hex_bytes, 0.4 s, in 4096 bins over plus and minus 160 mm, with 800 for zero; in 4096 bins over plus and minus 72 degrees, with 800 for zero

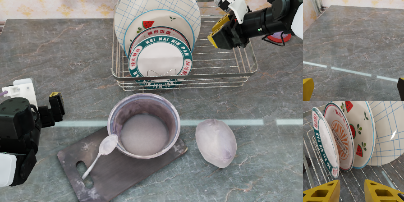R 158 512 515, -71 62 34, 45 3 89, 25. L -314 623 389, -22 39 89, 97 3 23, 93. Camera 707, 0 85 52, 100 0 0

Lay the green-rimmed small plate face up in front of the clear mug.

84882189586C7E47BDBEB800800800800800800000
